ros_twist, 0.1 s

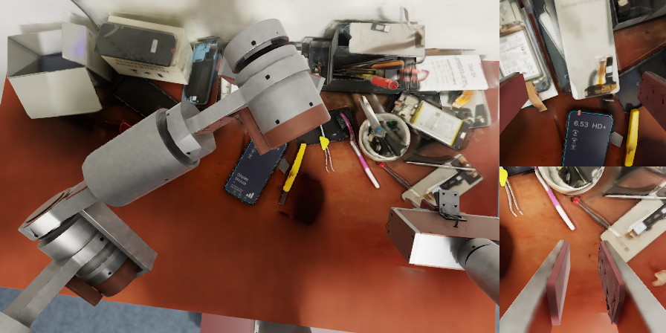R 411 -188 142, 35 0 -94, 0 -100 0, 20. L 616 71 117, 24 -6 -97, -28 -96 -1, 84. Camera 399 61 661, 11 9 -99, 9 -99 -8

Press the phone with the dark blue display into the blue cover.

right_twist: {linear: {x: 0.000, y: 0.000, z: 0.000}, angular: {x: 0.00, y: 0.00, z: 0.00}}
right_gripper: {position: 0.019}
left_twist: {linear: {x: 0.001, y: 0.004, z: -0.020}, angular: {x: 0.00, y: 0.00, z: 0.00}}
left_gripper: {position: 0.084}
